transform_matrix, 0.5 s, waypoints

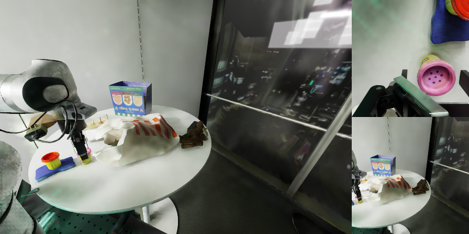R 176 -262 53, 1 -1 -100, 90 -44 1, 73. Camera -321 -34 426, 34 -83 -43, -92 -39 4
matrix: 0.444 0.896 0.008 0.176 0.896 -0.444 -0.007 -0.262 -0.003 0.011 -1.000 0.053; gripper: 0.073

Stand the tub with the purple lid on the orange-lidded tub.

matrix: 0.460 0.888 -0.001 0.178 0.888 -0.460 -0.001 -0.264 -0.001 -0.001 -1.000 0.048
